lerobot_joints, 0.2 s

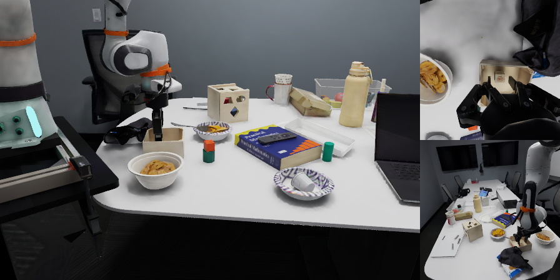R joints 0 30 -2 -154 1 183 25, 367 -20 51, -2 -1 -100, 48 88 -2, 54. Camera -61 -921 449, 54 75 -38, 82 -58 0
{"j1.pos": 0.3, "j2.pos": 29.8, "j3.pos": -2.3, "j4.pos": -154.0, "j5.pos": 0.6, "j6.pos": 183.5, "j7.pos": 25.3, "grip.pos": 62}

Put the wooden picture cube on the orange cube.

{"j1.pos": -1.2, "j2.pos": 33.2, "j3.pos": -1.1, "j4.pos": -152.7, "j5.pos": 0.5, "j6.pos": 186.7, "j7.pos": 25.4, "grip.pos": 62}
